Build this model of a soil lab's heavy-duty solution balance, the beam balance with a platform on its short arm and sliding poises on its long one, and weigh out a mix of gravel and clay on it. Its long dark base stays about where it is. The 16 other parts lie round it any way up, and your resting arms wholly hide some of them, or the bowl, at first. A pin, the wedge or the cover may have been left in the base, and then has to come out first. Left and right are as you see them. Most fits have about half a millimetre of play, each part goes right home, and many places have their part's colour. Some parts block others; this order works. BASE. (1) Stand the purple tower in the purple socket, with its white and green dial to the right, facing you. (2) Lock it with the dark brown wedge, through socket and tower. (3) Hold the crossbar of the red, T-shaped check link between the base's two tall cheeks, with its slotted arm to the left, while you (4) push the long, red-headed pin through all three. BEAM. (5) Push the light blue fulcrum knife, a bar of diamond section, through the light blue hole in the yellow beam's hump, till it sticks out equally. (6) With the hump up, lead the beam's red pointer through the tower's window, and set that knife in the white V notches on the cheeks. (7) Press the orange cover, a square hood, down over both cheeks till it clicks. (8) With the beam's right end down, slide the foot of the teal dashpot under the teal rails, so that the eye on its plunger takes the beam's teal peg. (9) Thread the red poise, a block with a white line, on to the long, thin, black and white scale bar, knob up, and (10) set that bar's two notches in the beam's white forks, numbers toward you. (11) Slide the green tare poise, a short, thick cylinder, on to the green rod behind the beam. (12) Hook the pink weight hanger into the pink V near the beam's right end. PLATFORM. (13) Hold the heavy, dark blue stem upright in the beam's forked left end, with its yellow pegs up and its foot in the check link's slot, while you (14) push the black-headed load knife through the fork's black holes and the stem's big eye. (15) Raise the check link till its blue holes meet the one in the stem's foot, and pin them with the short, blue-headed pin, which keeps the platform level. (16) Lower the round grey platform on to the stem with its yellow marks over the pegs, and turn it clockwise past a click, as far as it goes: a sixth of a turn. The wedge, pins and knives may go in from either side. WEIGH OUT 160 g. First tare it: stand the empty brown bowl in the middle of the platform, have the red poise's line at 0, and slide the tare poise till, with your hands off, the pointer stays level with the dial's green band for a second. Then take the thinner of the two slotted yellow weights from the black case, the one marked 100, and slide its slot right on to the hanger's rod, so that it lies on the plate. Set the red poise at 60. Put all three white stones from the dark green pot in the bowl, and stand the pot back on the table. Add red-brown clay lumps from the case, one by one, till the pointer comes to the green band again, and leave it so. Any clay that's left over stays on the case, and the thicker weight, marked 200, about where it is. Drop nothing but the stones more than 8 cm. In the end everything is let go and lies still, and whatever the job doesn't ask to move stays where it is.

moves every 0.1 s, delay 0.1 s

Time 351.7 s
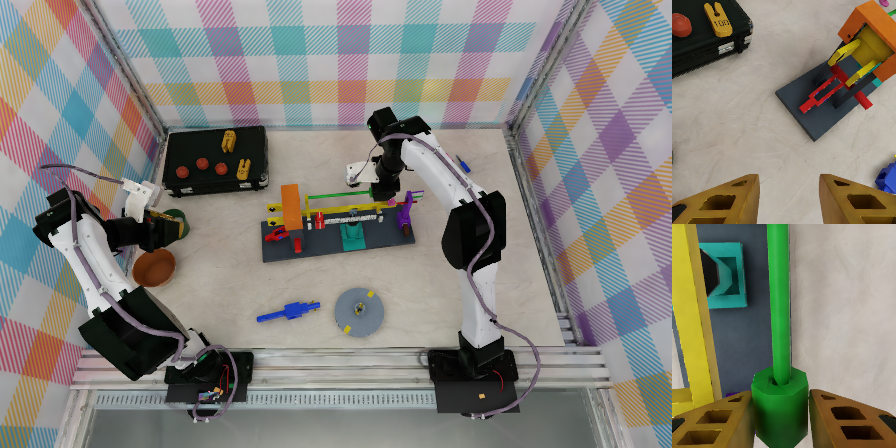C561 R524711391480597510487487598026 L414683353554563555582474450029

R497497501
R497497501
R497497500
R497497500
R497497500
R498497501
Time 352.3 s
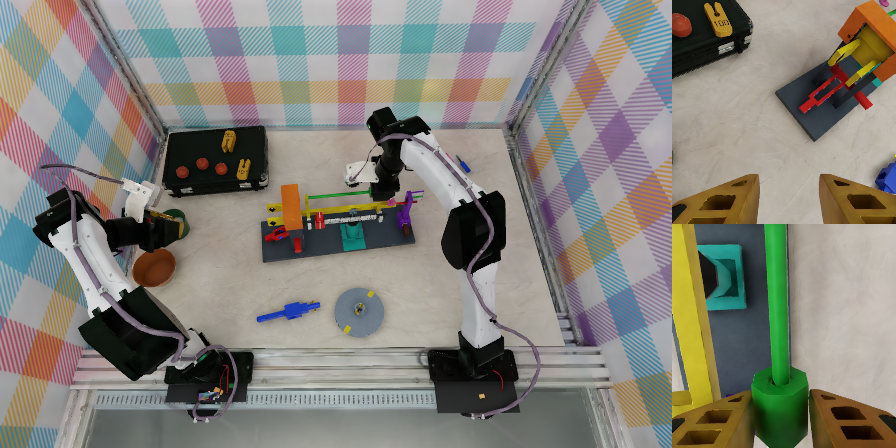C561 R524710391479597510487487598026 L414683353554563555582474450029

R499498501
R501498501
R503499501
R503499501
